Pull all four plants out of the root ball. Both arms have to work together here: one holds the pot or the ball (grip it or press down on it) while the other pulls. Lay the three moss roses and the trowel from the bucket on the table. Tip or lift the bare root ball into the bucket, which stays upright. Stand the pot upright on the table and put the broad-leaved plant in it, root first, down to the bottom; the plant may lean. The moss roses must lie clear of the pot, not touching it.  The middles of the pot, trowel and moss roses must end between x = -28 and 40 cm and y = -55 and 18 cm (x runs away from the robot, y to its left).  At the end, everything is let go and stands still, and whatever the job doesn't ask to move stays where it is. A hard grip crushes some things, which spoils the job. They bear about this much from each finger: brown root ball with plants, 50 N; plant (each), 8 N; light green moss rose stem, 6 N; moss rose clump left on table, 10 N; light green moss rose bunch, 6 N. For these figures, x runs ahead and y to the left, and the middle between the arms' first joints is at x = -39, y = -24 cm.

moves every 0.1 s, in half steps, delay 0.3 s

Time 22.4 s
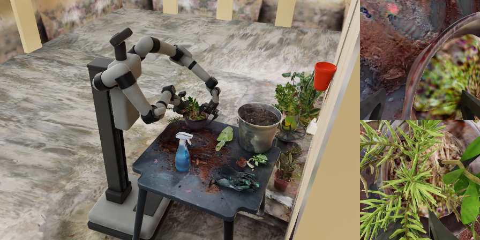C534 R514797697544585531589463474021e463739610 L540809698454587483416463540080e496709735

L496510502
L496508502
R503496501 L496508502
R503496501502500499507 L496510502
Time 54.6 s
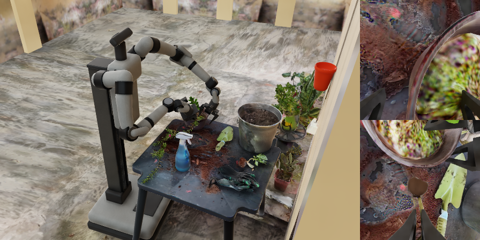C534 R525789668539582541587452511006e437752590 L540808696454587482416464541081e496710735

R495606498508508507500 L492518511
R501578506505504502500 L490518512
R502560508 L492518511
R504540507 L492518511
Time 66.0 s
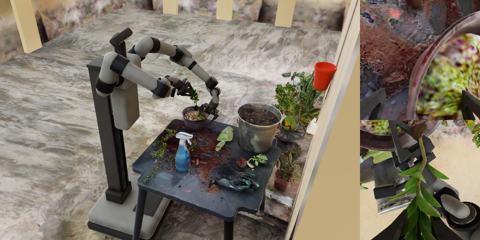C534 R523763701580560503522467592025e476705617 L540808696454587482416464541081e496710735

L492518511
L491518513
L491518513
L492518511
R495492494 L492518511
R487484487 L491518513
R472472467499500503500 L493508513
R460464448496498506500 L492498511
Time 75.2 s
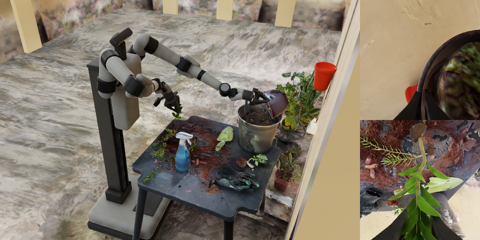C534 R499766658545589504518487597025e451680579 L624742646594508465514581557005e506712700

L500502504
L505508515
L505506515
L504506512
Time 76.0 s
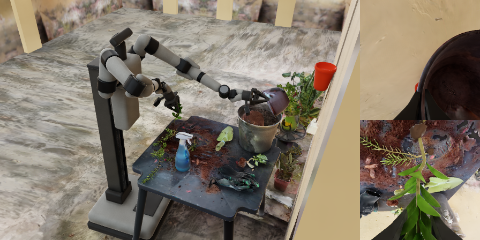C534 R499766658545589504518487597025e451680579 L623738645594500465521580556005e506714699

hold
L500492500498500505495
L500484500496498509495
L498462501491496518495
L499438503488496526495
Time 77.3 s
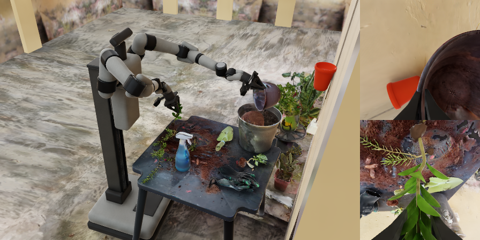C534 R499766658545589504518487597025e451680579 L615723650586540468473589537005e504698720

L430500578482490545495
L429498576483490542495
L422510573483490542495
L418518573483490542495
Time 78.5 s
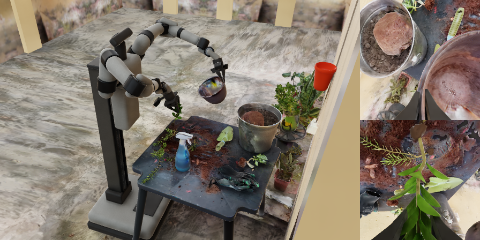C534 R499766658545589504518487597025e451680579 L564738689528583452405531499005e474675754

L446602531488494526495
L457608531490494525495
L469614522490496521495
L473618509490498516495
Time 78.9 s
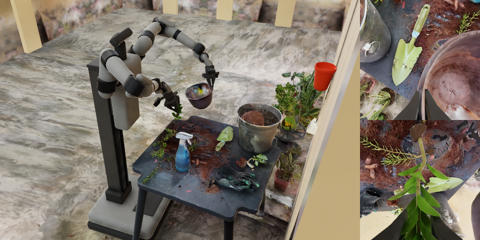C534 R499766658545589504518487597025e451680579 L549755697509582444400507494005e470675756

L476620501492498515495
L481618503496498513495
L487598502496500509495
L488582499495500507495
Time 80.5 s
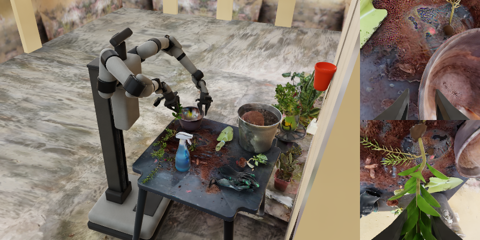C534 R499766658545589504518487597025e451680579 L539803703494577437402483489028e481701753

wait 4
L503488501
L503478501
L508450507
L516424514
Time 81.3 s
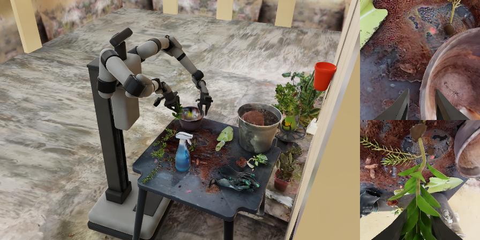C534 R499766658545589504518487597025e451680579 L539803703494577437402484490028e481701753

R507498510 L533416548
R513498518499498503500 L541424576
R533494544498496505500e542504535 L549430601
R547492562496496509500e558512549 L552430608
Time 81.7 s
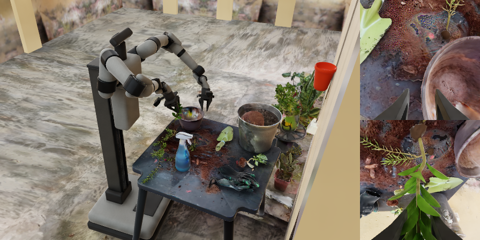C534 R499766658545589504518487597025e452681579 L541793705493577437402484492028e480696754

R561488586495492512500 L550436598
R567488601496490513500 L542444584
R568492604496490515500 L532456563
R566490608496490515500 L526464547
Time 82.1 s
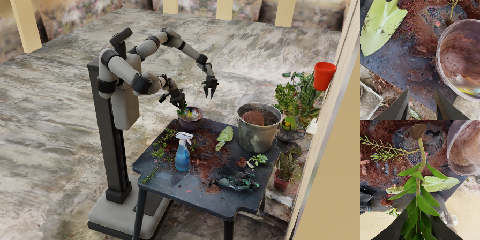C534 R508764666541591502518490598025e460682587 L550780724493578437402483491028e479691755

R562496605497492513500 L514480524
R556506602499492512500 L508490516
R538516584500494509500 L502498504
R531520570
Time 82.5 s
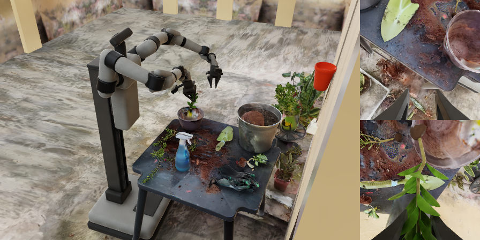C534 R524762685533594500513495599025e473688604 L557771738494578438402484490028e480691755

R515518548
R510510533
R504504516
R502500508
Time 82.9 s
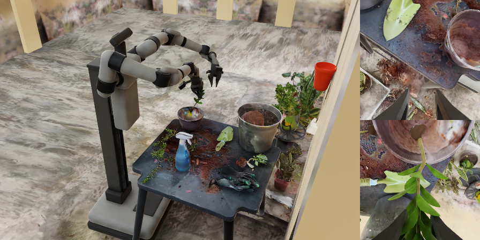C534 R533765699529596500512497599025e478692621 L557770739494577437402484490028e481692755

hold
hold
hold
hold
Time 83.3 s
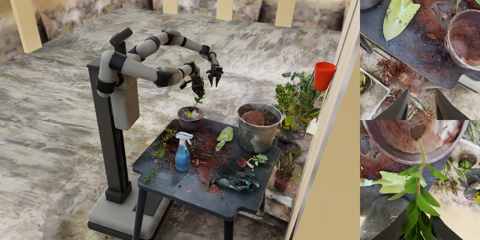C534 R534766702528596500511497599025e479694624 L557770739494577437402484490028e481692755

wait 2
R500512500
R497522499
R495550498
R492572497
R492580497
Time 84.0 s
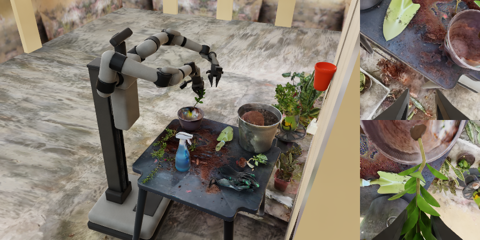C534 R534767702529596501511496599025e479695625 L557770739494577437402484490028e481692755

R494576501499500503500
R495572503
R493570504
R493556504
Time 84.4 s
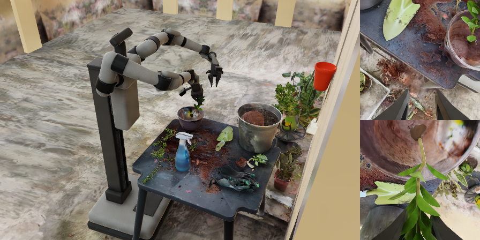C534 R534780702528596500510496599025e479701627 L557770739494577437402484490028e481692755

R495544503
R497530504
R495524503
R496512502500498500509
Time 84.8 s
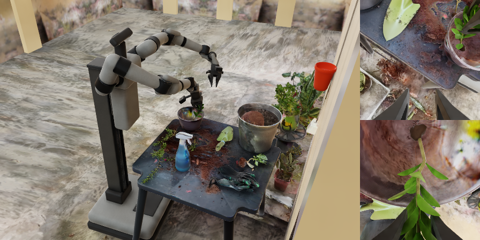C534 R533793702528596500511497599025e478707630 L557770739494577437402484490028e481692755

R497506499499498498509
R499502498499500498506
hold
hold
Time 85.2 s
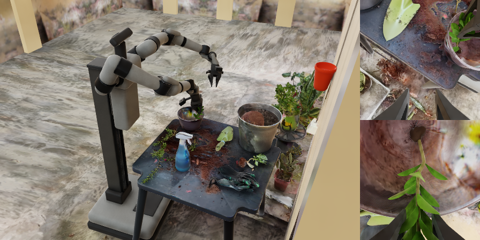C534 R533796702528596501510496599030e478709631 L557770739494577437402484490028e481692755

R498502496
R497502499
R497502499
hold
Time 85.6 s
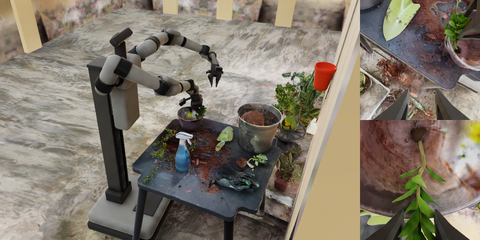C534 R533797702528596501510496599033e478709631 L557770739494577437402484490028e481692755

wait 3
R498488501
R494476501
R490458498
R495450487
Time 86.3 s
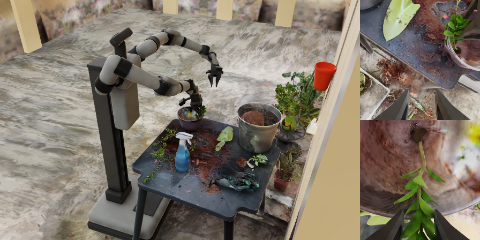C534 R533796703528596501510496599033e478709631 L557770739494577437402484490028e481692755

R494444483
R491444482
R480432474
R472420463
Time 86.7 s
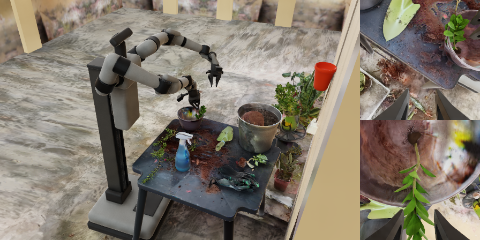C534 R529788704528596502509495600033e478705627 L557770739494577437402484490028e481692755

R469414455
R469412451
R476426456
R482440464
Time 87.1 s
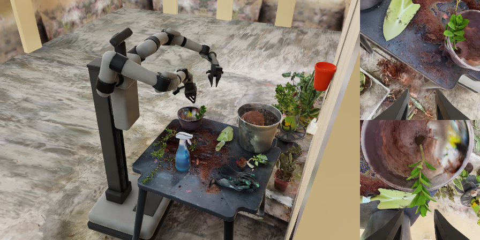C534 R522774701528596502508495600033e478697619 L557770739494577437402484490028e481692755

R488462472
R495474480
R501488488
R504492494
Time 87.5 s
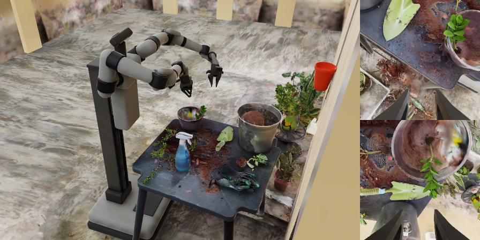C534 R516760695528596502509496600033e475689610 L557770739494577437402484490028e481692755

R504496496
R505496497
R505496497
R505496497
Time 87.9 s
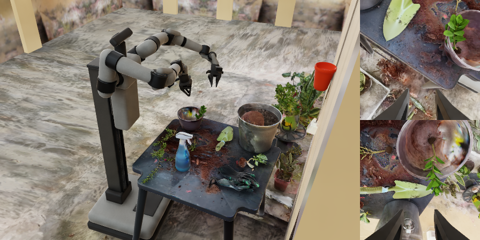C534 R515759693528596501509496600033e475687608 L557770739494577437402484490028e481692755

R503496496
R503498496
hold
hold
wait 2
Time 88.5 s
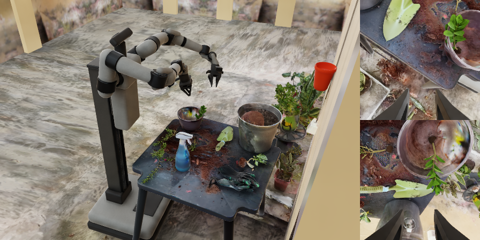C534 R516758693528596501510496599033e474687608 L557770739494577437402484490028e481692755

hold
hold
hold
hold
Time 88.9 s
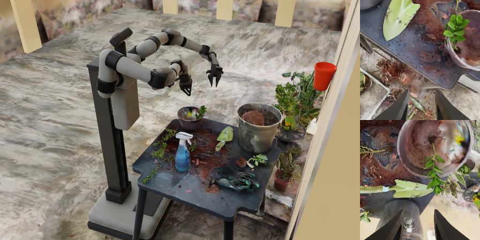C534 R516758693528596501510496599033e474687608 L557770739494577437402484490028e481692755

hold
hold
hold
hold
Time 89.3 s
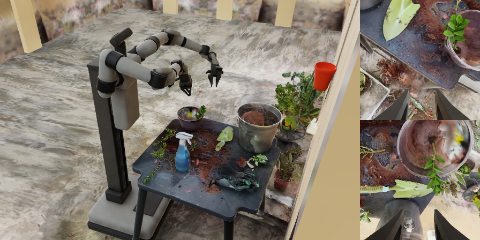C534 R516758693528596501510496599033e474687608 L557770739494577437402484490028e481692755

hold
hold
hold
hold
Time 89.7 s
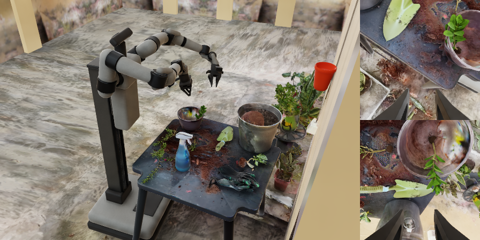C534 R516758693528596501510496599033e474687608 L557770739494577437402484490028e481692755

done
